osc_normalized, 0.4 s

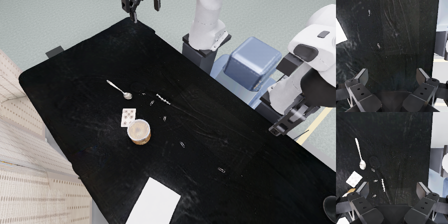R 330 -258 318, 0 0 -100, -100 3 0, 85. L 338 255 330, 4 2 -100, -100 2 -4, 85. Camera 651 206 704, -30 -34 -89, -74 67 0

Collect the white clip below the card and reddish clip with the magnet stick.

[0.000, 0.000, 0.000, 0.000, 0.000, 0.000, -1.00, 0.027, -0.210, -0.133, 0.001, 0.008, 0.030, -0.65]
